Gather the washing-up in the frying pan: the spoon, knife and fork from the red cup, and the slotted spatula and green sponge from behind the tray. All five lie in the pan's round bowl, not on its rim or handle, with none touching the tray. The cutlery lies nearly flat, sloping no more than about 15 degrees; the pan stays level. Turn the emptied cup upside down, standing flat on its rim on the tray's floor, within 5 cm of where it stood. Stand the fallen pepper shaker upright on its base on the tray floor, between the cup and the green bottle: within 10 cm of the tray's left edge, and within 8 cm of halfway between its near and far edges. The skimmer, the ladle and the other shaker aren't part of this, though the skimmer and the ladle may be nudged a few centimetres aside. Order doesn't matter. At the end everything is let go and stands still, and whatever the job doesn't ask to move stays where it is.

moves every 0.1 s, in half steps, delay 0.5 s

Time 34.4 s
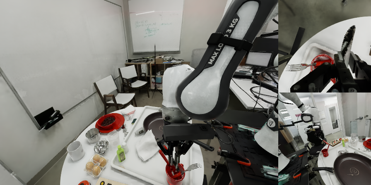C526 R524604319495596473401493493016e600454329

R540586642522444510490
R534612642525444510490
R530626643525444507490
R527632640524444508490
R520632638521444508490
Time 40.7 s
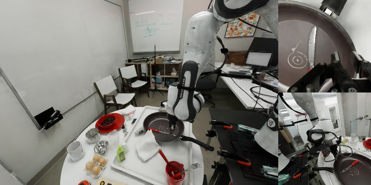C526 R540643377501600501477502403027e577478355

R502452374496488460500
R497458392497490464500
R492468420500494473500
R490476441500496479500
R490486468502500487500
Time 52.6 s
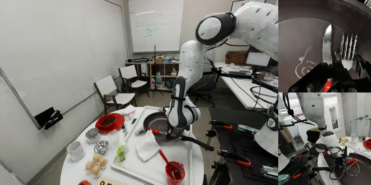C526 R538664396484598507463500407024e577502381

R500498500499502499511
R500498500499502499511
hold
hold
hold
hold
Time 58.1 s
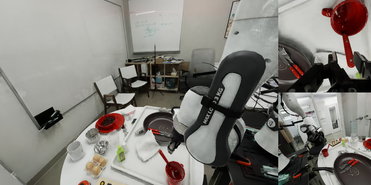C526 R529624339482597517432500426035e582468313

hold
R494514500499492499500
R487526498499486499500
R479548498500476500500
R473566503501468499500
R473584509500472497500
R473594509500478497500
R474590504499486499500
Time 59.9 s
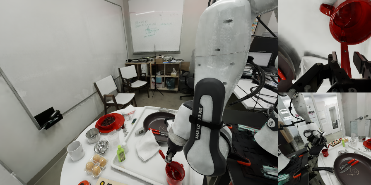C526 R524639339480597513449501414035e568481330

R497516503
R499510501
hold
hold
R500496497
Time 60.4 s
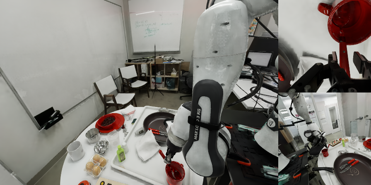C526 R523641339480597513449500414035e567482331

R501496499
R501496499
R501496501
R501496501
R501496501
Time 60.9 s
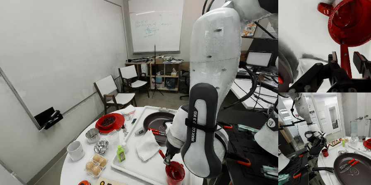C526 R523642339479597512449500414035e566484332

R501496501
R501496501
R501496501
R501496501
R501496501
R501496501
R503496500
R503496500
R503498500
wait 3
R501498499500500500465
R501498499500500500465
R500498500500500500468
R500498500500502500478
R500500500500502500486
R500500500500502500486
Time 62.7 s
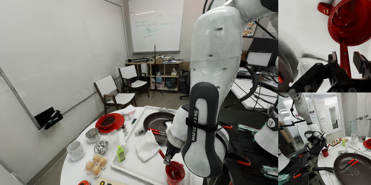C526 R523642339479597512449500414027e566484332

R501500499500502500486
hold
R499486499
R497472500
R493438501
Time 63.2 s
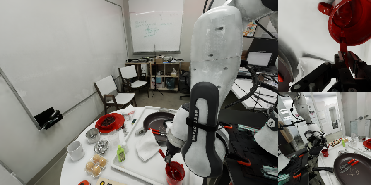C526 R523642339479597513449500414015e567482330

R491410502
R494386500496498496490
R498400491494496497490
R503400486493496495490
R511422485493496495490
R519434497488498484490
R520452501488500481490
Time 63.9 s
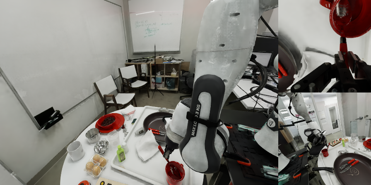C526 R521633342480597515447502415015e573476324

R524448511483500469490
R523480558482498462490
R518508603479496459490
R506538646481496461490
R498558673483492461490
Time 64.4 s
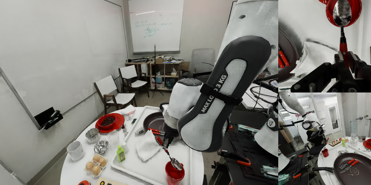C526 R521617340485598509450500414015e586465312

R493576685486488458490
R491588684487484455490
R490598679487482455490
R490606674484482455490
R492610672484482455490
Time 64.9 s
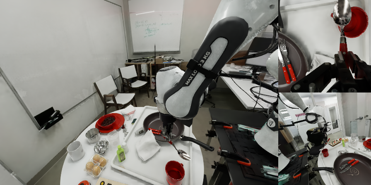C526 R527616354508599493449498414015e585465317

R493612674482482454490
R495612672481484455490
R495612667479484457490
R496596623484486468490
R493610596488488475490
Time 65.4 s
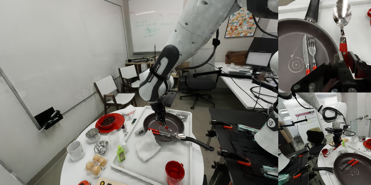C526 R529625385533593483454500411015e568484333

R491620573490488480490
R491630546494490484490
R496640531495492488490
R502624517498496491490
R504600510500498494490
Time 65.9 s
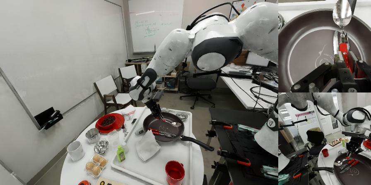C526 R530638412553582476458500409015e559513353

R501572507
R503550506
R503536503
R507532502
R511530501
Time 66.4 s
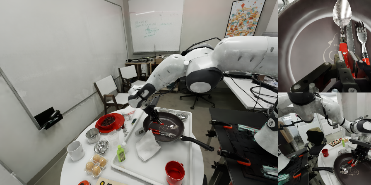C526 R528656417558578477463500407015e561534363

R514532501
R514532501e520532525
R511528501
R504520502
R497506503
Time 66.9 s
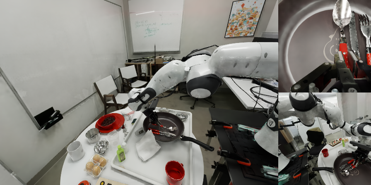C526 R527657417558578478464500407015e562540365

R493498501
R493494498
R496496496
R502498496
R506500497
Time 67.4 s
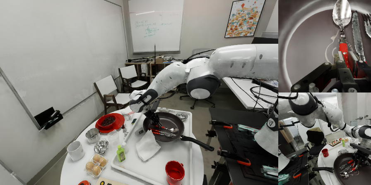C526 R529662418559577476462500407015e564543367

R504500499
R504500499
R504500499
R504500499
hold
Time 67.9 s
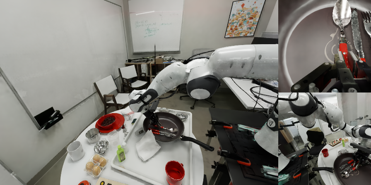C526 R529661417559577476462500407015e564543368

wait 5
R500496503
R500496503500500500514
R500494503500500500511
R500494503500500500511
R499494501
hold
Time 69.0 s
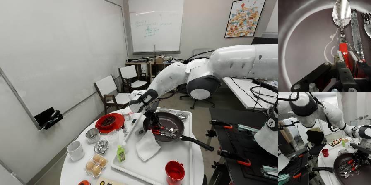C526 R529662417559577476463500407015e564543367

hold
hold
hold
R501480499
R501460499
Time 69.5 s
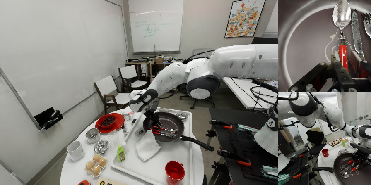C526 R529661417559577476462500407026e564542367

R492422500503502503500
R483392499505504506500
R445404496519516521500
R411432494531526534500
R389462491540536544500
R380482487543542547500
R380494490546544547500e489426443
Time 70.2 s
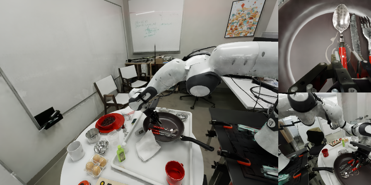C526 R528653418559577477462502408026e562536365

R379500494547546549500e490444444
R376506497547548552500
R371512495546548553500
R370522497546546553500
R370530500547546552500
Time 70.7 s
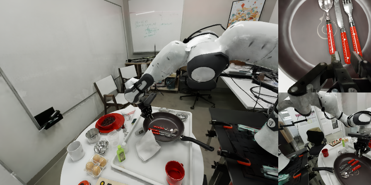C526 R504644419532594492442513420026e558518355

R368542507549546550500
R365554515550544549500
R373558518546538545500
R377560520543532542500
R399552517534522534500
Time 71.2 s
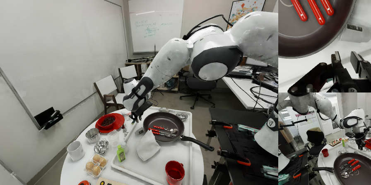C526 R483645417504599514420512441026e556517345

R414546513526516528500
R439538507515508519500
R456528505506502513500e512558525
R469524501502498509500e507538526
R474518502501498507500
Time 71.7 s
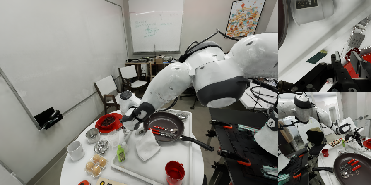C526 R464650418489590542406504467026e553532334

R477516502501498507500
R480520502498498507500
R482518498500496506500
R482514495498496504500
R485506492
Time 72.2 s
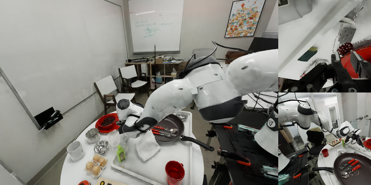C526 R459652419486586549404501471026e554542334

R488500492
R493496495
R500496497
R504498499
R506500500
